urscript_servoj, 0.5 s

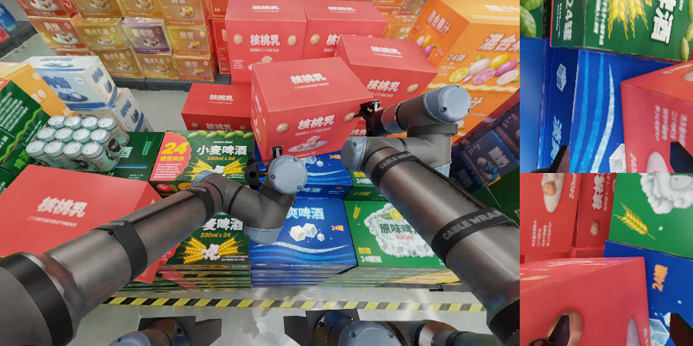R joints -92 -91 -115 -28 96 82, 597 -381 1174, 59 8 -80, -80 -9 -60, 88. L joints -119 -99 -120 -17 104 -120, 491 -100 1095, 60 -6 -80, 80 10 59, 87. Camera 90 -10 1671, 56 -4 -83, -4 -100 2
servoj([-1.6065, -1.5932, -1.9997, -0.4841, 1.6677, 1.4391]) # right
rq_move(0) # right
servoj([-2.0740, -1.7210, -2.0962, -0.2903, 1.8065, -2.0878]) # left
rq_move(2) # left

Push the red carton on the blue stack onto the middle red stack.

servoj([-1.6139, -1.6002, -1.9913, -0.4869, 1.6847, 1.4158]) # right
servoj([-2.0530, -1.8667, -2.0259, -0.2251, 1.8250, -1.9353]) # left
rq_move(1) # left
